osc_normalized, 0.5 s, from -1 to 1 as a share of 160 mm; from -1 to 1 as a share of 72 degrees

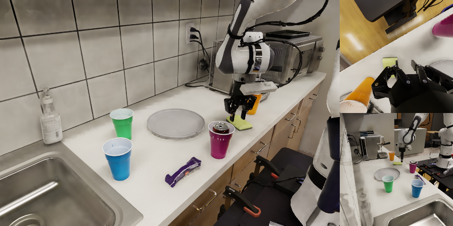R 379 -261 199, 0 1 -100, 46 89 0, 50. Camera 5 545 654, 61 -65 -46, -73 -69 0

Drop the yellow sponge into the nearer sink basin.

[-0.005, -0.271, 0.147, -0.023, -0.144, -0.011, -1.00]
